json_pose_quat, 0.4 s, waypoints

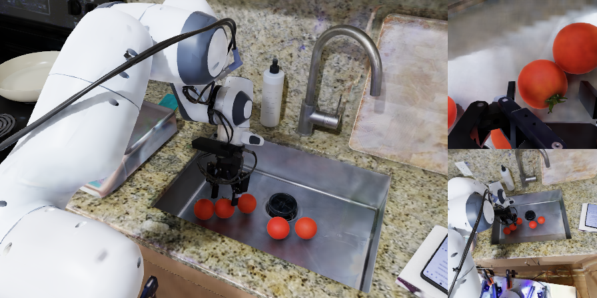R 516 70 51, -49 -17 -86, 12 96 -26, 71. Camera -92 -307 825, 66 41 -63, 53 -85 0
{"arm": {"position": [0.516, 0.070, 0.051], "rotation": [0.243, -0.090, -0.960, 0.111], "gripper": 0.071}}

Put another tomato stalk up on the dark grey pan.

{"arm": {"position": [0.503, 0.062, 0.024], "rotation": [0.246, -0.090, -0.959, 0.112], "gripper": 0.070}}
